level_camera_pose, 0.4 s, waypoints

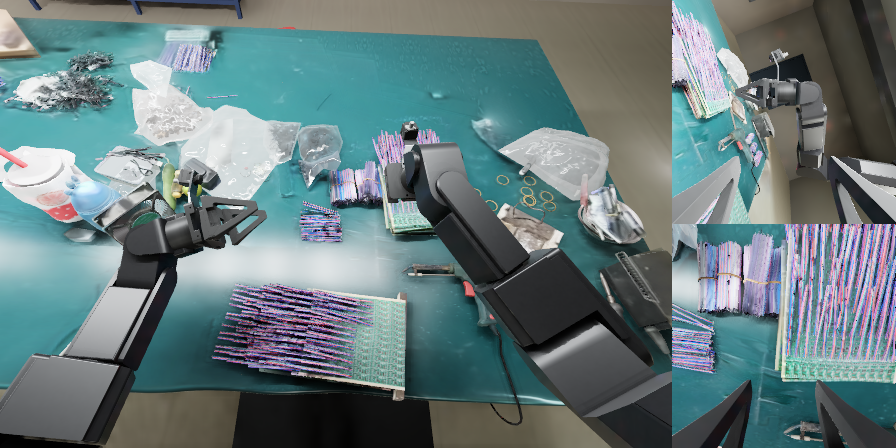R 149 502 366, -5 93 35, 99 1 11, 48. L -124 426 265, 94 -11 31, 0 -94 -35, 67. Base. Camera 651, 2 87 50, 100 -3 0
R537626341495593535599501511048 L469606316594489531500406465067 B500500500

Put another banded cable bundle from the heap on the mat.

R524628350500594535600502496050 L469606316595489531500406465068
